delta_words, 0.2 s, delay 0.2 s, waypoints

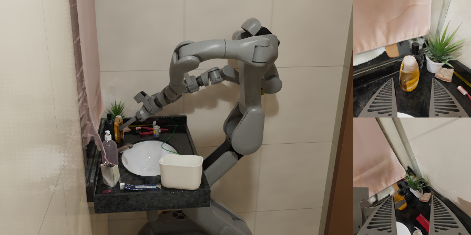R -109 624 2028, -92 38 6, 21 38 90, 90. L -267 741 1916, -73 62 30, 38 0 93, 89. Camera 836, 0 34 94, 100 0 0

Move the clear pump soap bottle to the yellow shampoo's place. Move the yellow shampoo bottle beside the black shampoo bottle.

R right 0 tipaway 0 open 2 L right 8 up 21 near 7 tipaway 0 open 2
